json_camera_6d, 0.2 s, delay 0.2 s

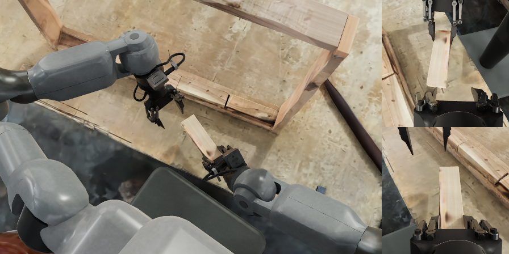R 59 75 1254, -30 -22 93, 83 -53 14, 46. L -53 -23 1227, 28 54 79, -76 62 -16, 69. Camera 1310, 0 -25 -97
{"right": {"position": [0.059, 0.075, 1.254], "rotation": [-0.461, -0.817, -0.345, 0.835, -0.532, 0.144], "gripper": 0.046}, "left": {"position": [-0.053, -0.023, 1.227], "rotation": [0.584, 0.561, -0.586, -0.764, 0.625, -0.162], "gripper": 0.069}}

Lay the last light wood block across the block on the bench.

{"right": {"position": [0.014, 0.050, 1.251], "rotation": [-0.537, -0.758, -0.370, 0.767, -0.622, 0.159], "gripper": 0.002}, "left": {"position": [-0.042, -0.023, 1.225], "rotation": [0.586, 0.563, -0.582, -0.763, 0.626, -0.161], "gripper": 0.070}}
